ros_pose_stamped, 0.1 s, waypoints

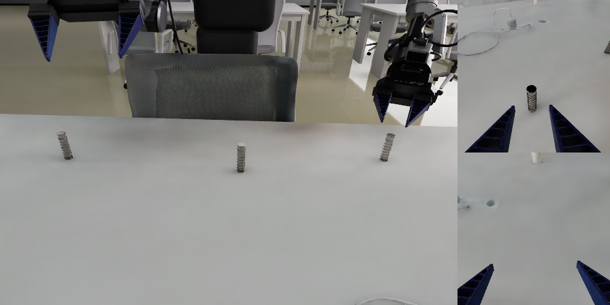R 438 -223 232, 81 12 -57, 13 -99 -2, 103. L 315 340 74, 82 -47 -31, -50 -87 0, 45. Camera 901 3 332, -86 -2 -51, -2 100 0
right_pose: {position: {x: 0.4383, y: -0.2228, z: 0.2322}, orientation: {x: -0.886, y: -0.051, z: -0.460, w: 0.040}}
right_gripper: {position: 0.1034}
left_pose: {position: {x: 0.3154, y: 0.3400, z: 0.0737}, orientation: {x: 0.784, y: -0.207, z: 0.565, w: 0.151}}
left_gripper: {position: 0.0445}

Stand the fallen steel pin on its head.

left_pose: {position: {x: 0.3256, y: 0.3302, z: 0.0437}, orientation: {x: 0.783, y: -0.206, z: 0.568, w: 0.148}}
left_gripper: {position: 0.0362}
